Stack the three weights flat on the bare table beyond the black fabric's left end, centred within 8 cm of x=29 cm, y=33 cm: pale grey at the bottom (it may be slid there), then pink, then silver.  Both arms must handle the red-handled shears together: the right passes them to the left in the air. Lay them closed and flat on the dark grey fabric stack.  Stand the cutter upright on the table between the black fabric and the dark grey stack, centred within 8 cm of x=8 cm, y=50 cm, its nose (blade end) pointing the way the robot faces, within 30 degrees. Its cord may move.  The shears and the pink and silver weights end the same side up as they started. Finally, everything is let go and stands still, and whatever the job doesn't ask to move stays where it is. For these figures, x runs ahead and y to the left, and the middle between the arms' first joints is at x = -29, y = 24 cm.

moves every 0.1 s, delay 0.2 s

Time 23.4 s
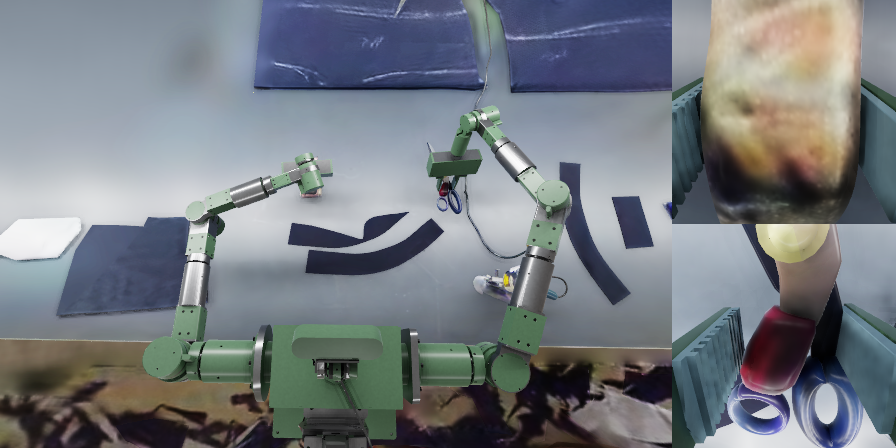C574 R592808376502596473600500507043e626714325 L476809387498597526600500506052e403759336

hold
hold
hold
R486496492500505500490 L500500500500500500528
R472494485500510500490 L500500499500500500528
R456491477500514500490 L500500499500500500520
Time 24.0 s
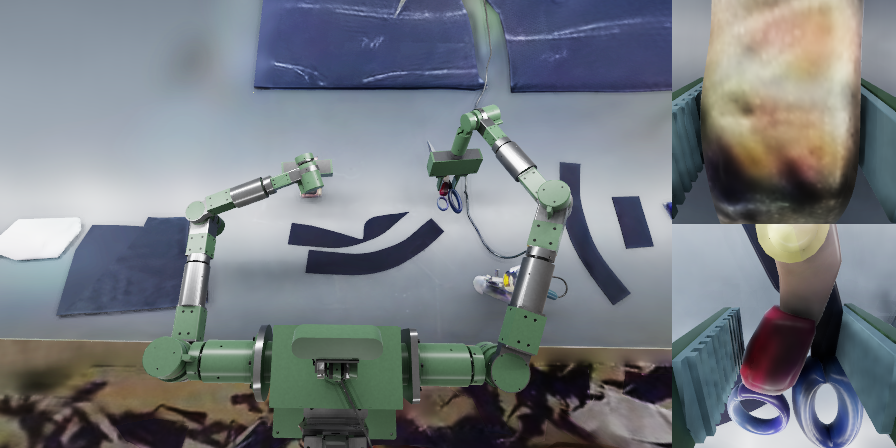C574 R590809374502596473600499503043e625712325 L476809387499597526600500505059e403758336

R447489472500517500490
R443488470500518501490 L499486498
R443488469500518500490 L500472495
R443487470500518500490 L500461485499503500485
R443487470501518500490 L499455474499506500485
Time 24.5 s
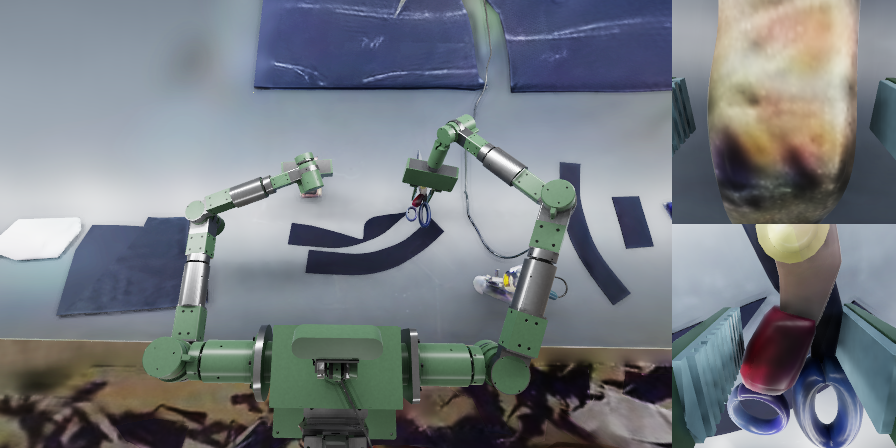C574 R562803360493596474595499470043e622705324 L475804386498597526600500506080e402757337

R443488470501518500490 L497466460498510501495
R443488469500519501490 L496479448496514501500
R445488470500518501490 L495483444496515501500
R446488472500517500490e466477496 L495483443496515501500
R459492479500512500490e471481496 L501483443495516500500
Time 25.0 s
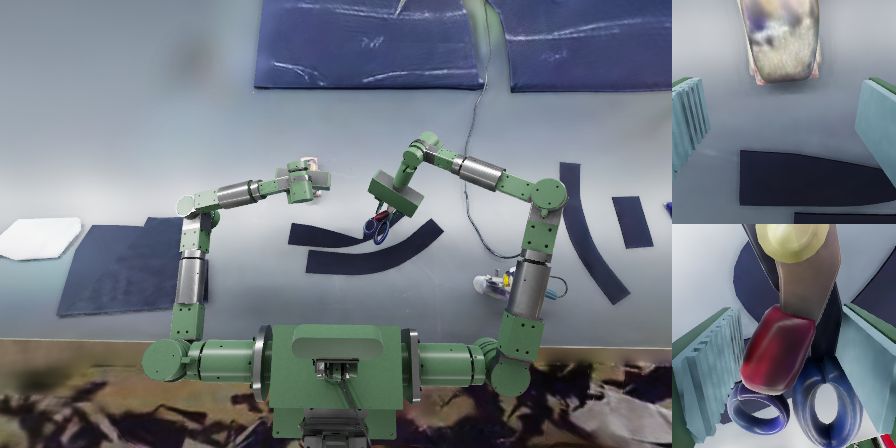C574 R531797344484596478578499438043e611696323 L475787363502598520599501485066e400750338

R472495486501508500490 L506484443495517500500
R487497494500504500490 L517488447497513501500e515482503
R497499498 L528491450498510501500e527477503
L537494456498508501500
L544497460498507501500
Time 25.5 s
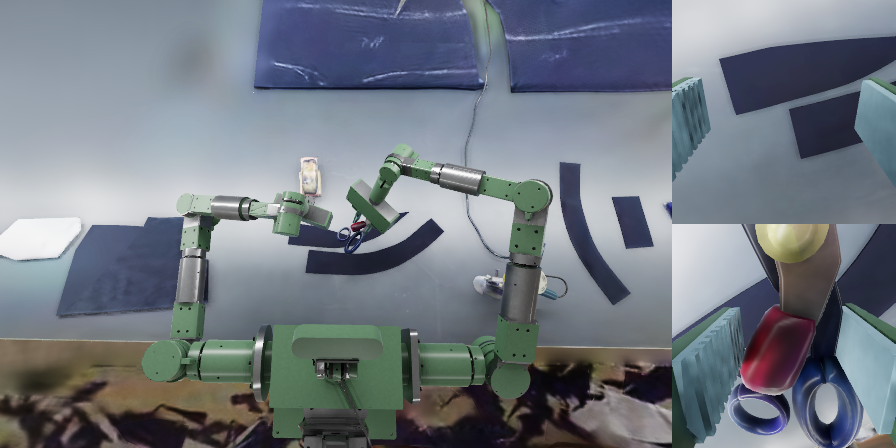C574 R518794337482596481569499428043e601690322 L480780333505599512592500460066e405746338

L545499466498506501500
L545499471498506501500e544482494
L536501491499504501500e529483495
L528503510
L519504517
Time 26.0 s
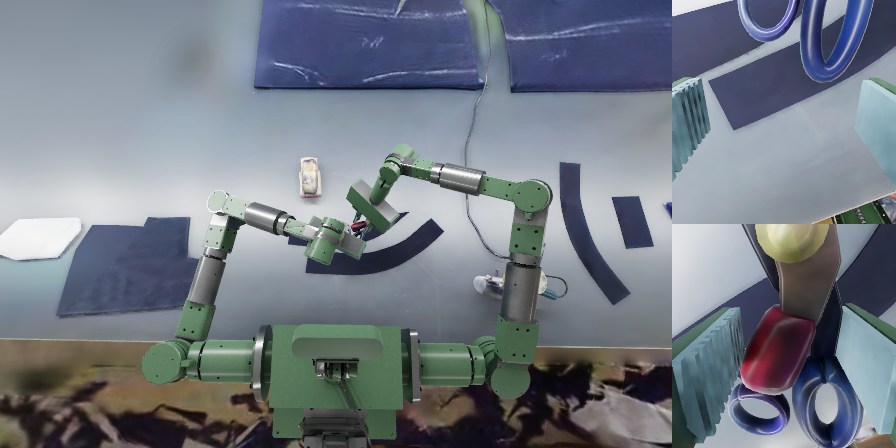C574 R518794337482596481569499428043e601690322 L501779318505600508587499451066e425739337

L513504519
L506502511
L501500502e499495500
hold
hold
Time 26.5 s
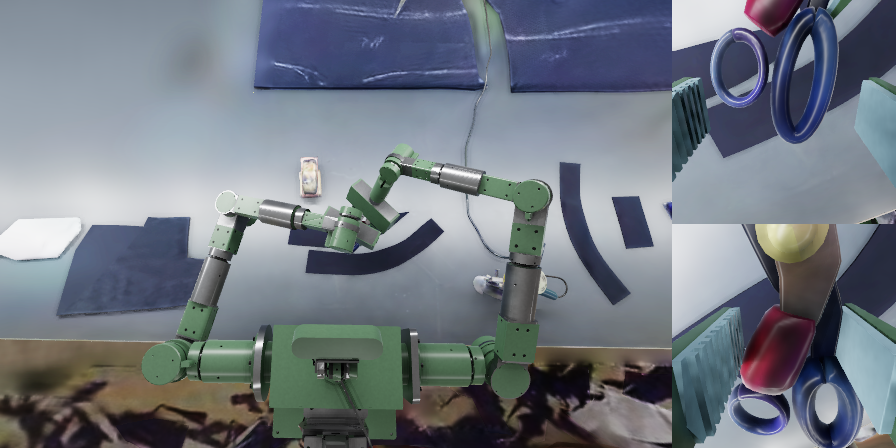C574 R518794337482596481569499428043e601690322 L509781325505600508587500451066e430737335

hold
hold
L504508502500505500500
L508517503500509500500
L505518502500505500500
L502516502499502500500
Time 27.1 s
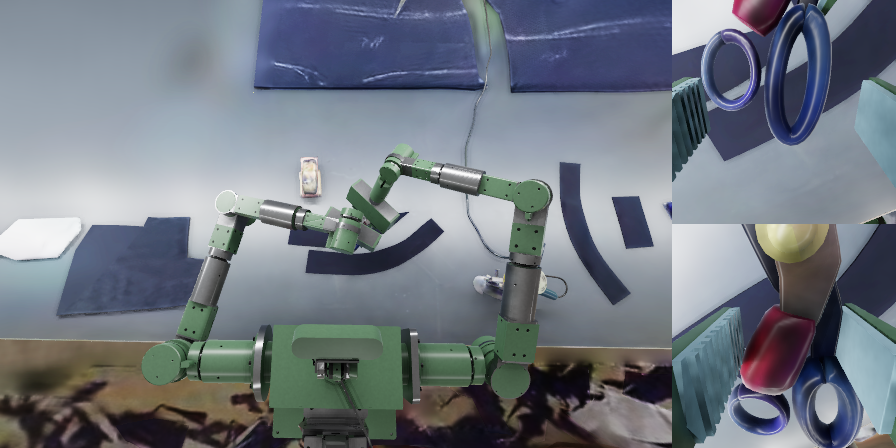C574 R518794337482596481569499428043e601690322 L511784325505600508583500445066e430738335

L502515501
L501515501e497501501
L500515501e496500501
L500514502
L501508501500500500460
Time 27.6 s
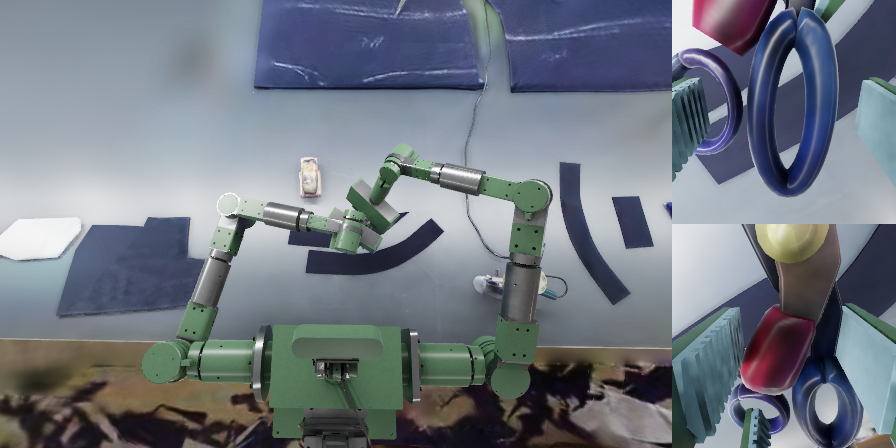C574 R518794337482596481569499428043e601690322 L512793326505600507582500443066e430741335

L500502500500500500460
L500500500500500500460
L500500500500500500460
L500500499500500500460
hold
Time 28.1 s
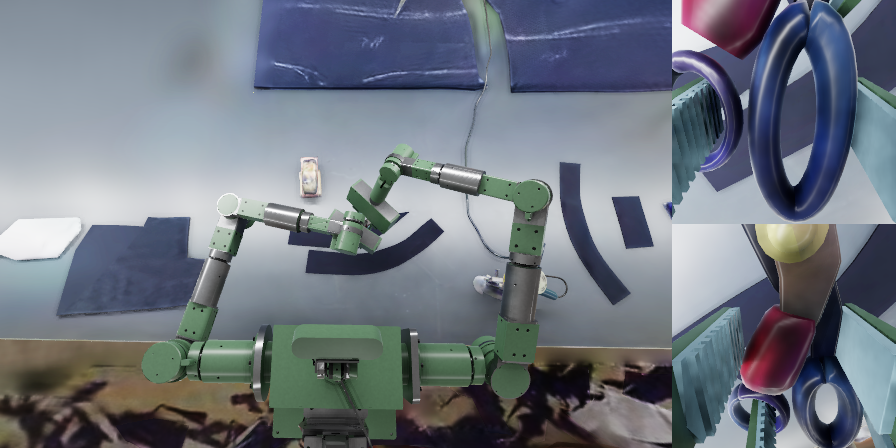C574 R518794337482596480569498428043e601690322 L512795326505600507582500443054e429742335

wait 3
R500500501500500500520
R500500500500500500520
R500499500500500500514
hold
hold
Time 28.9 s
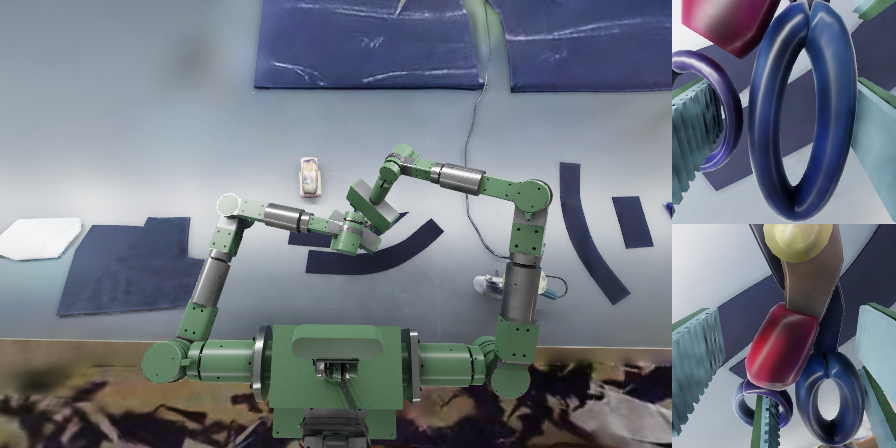C574 R518794337481596481569499428062e602689321 L512795326504600506582500443054e429742335

hold
R504485503
R507470505
R523467501504489500524
R539468497507478499524
R549474493508473499509 L485500496501503499490
R555479490509469499500 L471499492501506499490
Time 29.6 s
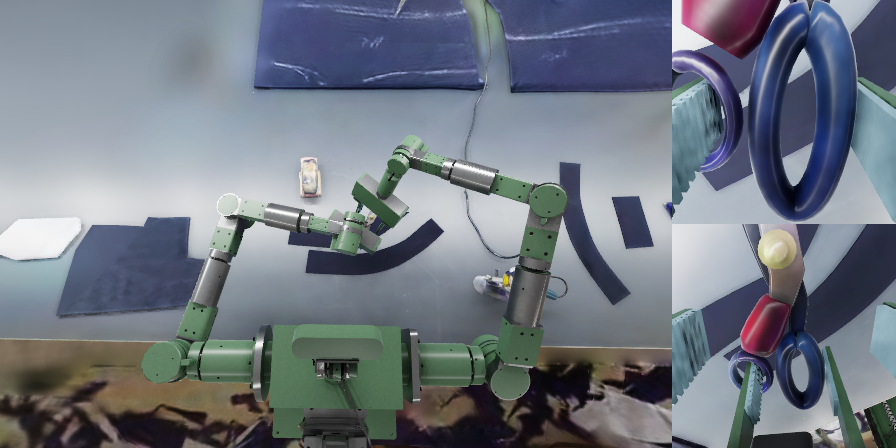C574 R528781337485597482580502440086e610684316 L512795326504600506582500443054e426743336

R556481490509468499500 L455499489502509499490e456502507
R555480490509468499500 L443499486502511498490e444505506
R555481489509469499500 L438499487502512498490
R555482489509469500500 L438500487502512498490
R556483488509469500500 L436502488501509499490
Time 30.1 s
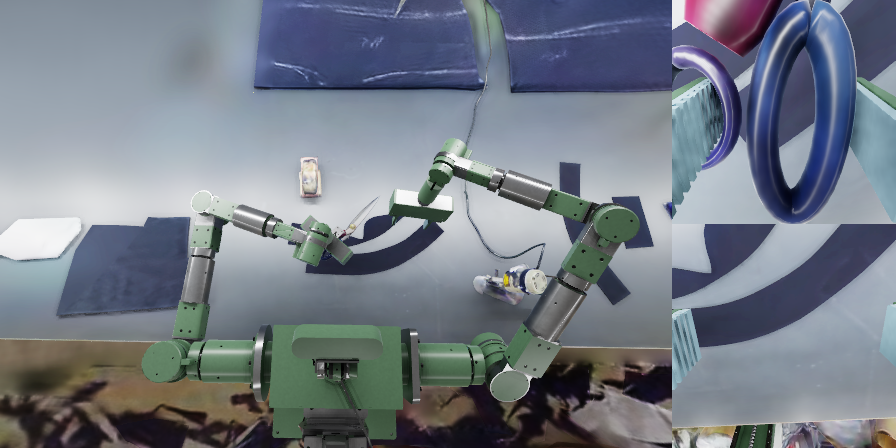C574 R557771331495600492600505500086e634679301 L487794319509599509570500429053e405745337

R556484487509469499500e552506454 L436503490501506500490
R552487485509469501500e552513451 L437504492500504500490
R549489485509469502500 L437506493500503500490
R543491486509470506500 L436507494500503500490
R537493487509470510500 L436507494500503500490
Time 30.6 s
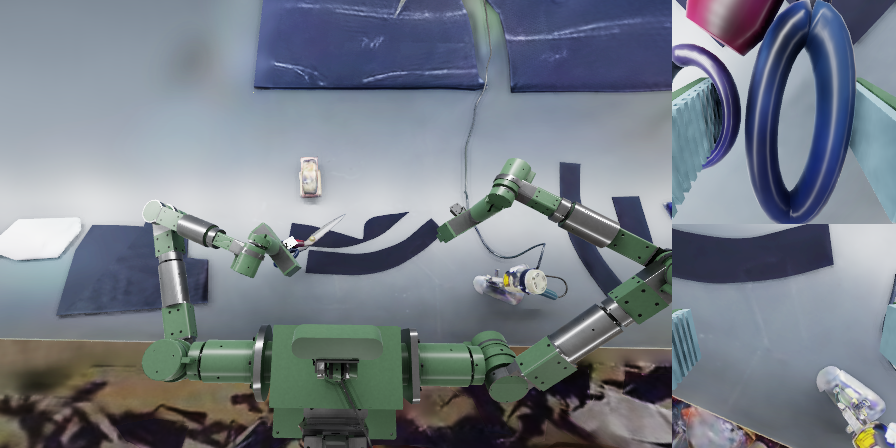C574 R586763323494600506580501559086e662687277 L453796314511599509560500420053e371751330

R537495486509471511500 L435507494500502500490
R537496485508471511500 L437507494499502500490
R536497484508471511500 L436507494499502500490e435516435
R535498483508471510500 L436507494500502500490e441513427
R535499482508470510500 L436509493499502500490
